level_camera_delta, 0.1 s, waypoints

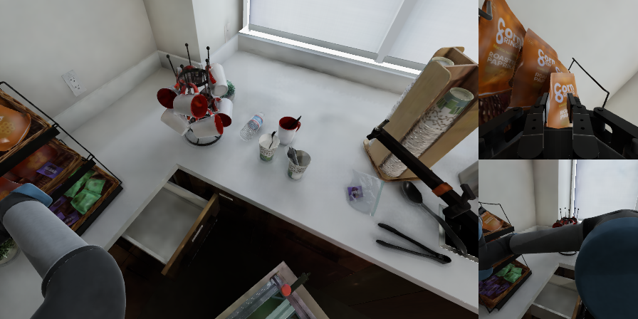R -701 404 342, -42 4 91, 69 -63 35, 23. Camera 817, 0 80 60, 100 0 0

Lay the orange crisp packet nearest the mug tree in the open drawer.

R489498496500502515501
